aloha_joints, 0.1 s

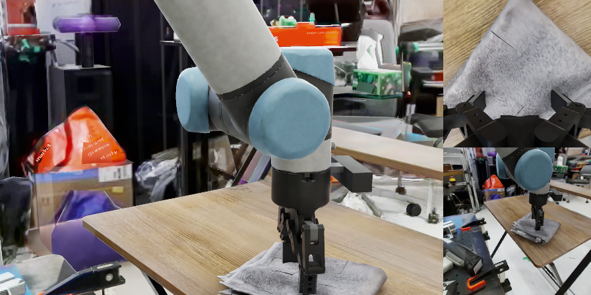R joints -189 -56 112 -147 -90 13, 570 45 19, 0 0 -100, -38 -93 0, 85. Camera 126 -538 362, 48 85 -22, 87 -49 0
[-3.298, -0.976, 1.961, -2.561, -1.573, 0.232, 1.00]

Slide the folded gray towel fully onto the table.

[-3.270, -0.963, 1.938, -2.548, -1.573, 0.262, 1.00]
